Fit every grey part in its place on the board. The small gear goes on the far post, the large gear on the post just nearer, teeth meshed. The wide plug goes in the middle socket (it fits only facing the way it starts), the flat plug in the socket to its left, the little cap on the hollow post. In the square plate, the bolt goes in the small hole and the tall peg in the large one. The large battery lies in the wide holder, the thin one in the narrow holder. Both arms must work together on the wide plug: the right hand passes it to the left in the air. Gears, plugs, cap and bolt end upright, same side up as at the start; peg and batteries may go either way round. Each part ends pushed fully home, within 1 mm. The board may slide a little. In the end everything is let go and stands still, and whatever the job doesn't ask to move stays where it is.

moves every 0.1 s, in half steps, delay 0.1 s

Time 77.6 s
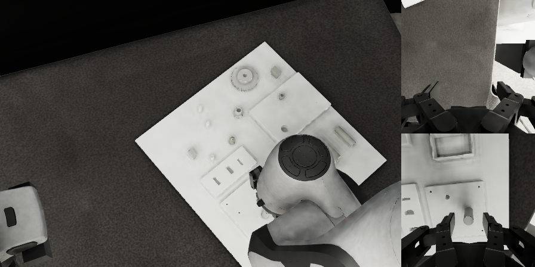C569 R532743304499600502555502417042e571592245 L436686273503600498532497405085e470599162

R517464599498502499493
R524478637496504499493
R527490671494506498491
R527504690493506496500
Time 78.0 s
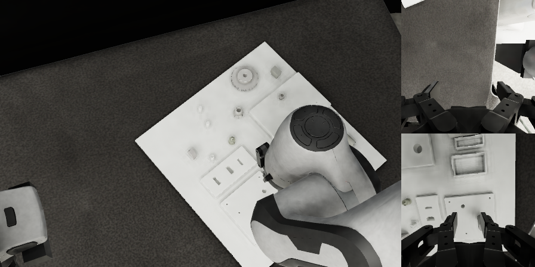C569 R536737319498600504554505416035e572593245 L436686273503600498532497405085e470599162

R527520698493506496492
R524530699493506496500
R521538688491504495500
R517542674491504495500
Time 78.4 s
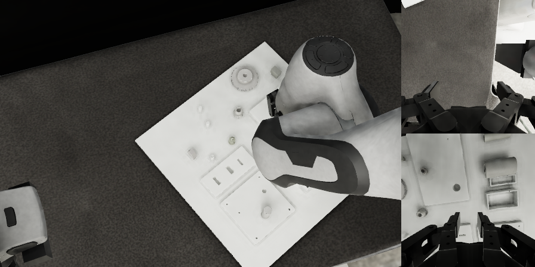C569 R542737345498600503551504414027e570597260 L436686273503600498532497405085e470599162

R511542645493502496500
R506540621495502496500
R502540590494502498500
R500536571494502498500
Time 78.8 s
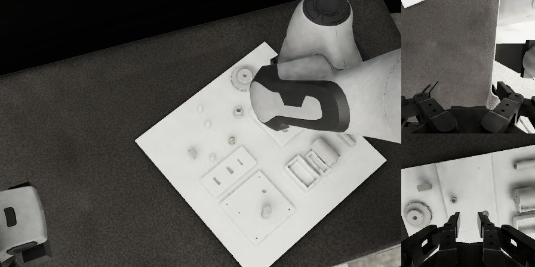C569 R545741362499600502549502413027e567603273 L436686273503600498532497405085e470599162

R498534549
R498532535
R497524524
R496516520
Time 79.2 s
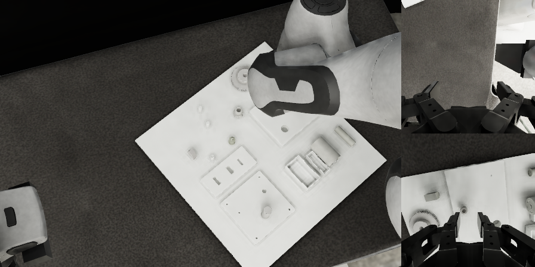C569 R545745366499600501549501413027e566607278 L436686273503600498532497405085e470599162

R496508520
R496506520
R497504516
R499504510
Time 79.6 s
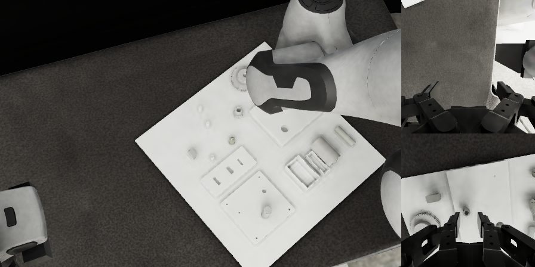C569 R544746368499600501549501413027e565608280 L436686273503600498532497405085e470599162

R499504504
hold
hold
hold
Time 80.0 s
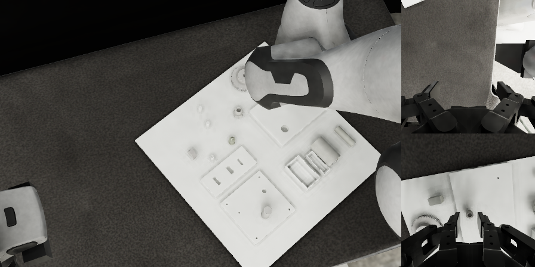C569 R544747369500600500549500413027e565609281 L436686273503600498532497405085e470599162

hold
hold
R502498499
R502498499
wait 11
R501512496
R501526496
R501534496
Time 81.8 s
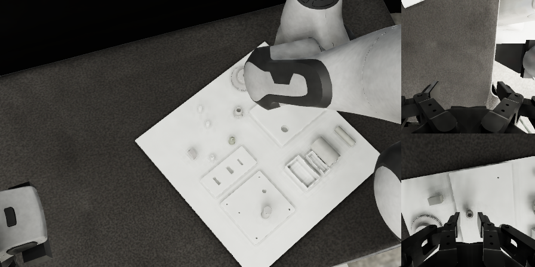C569 R544747368500600500549500413027e565609281 L436686273503600498532497405085e470599162

R501538498
R499534504
R498526506
R498520508
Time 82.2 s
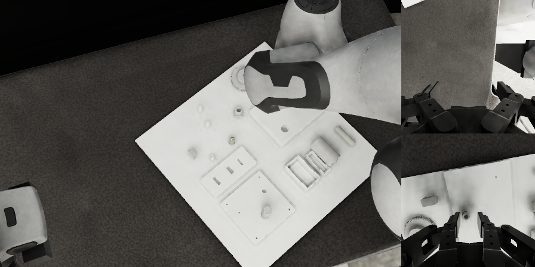C569 R545750367500600498549498413027e564610282 L436686273503600498532497405085e470599162

R497516510
R495514509
R495514509
R496514507
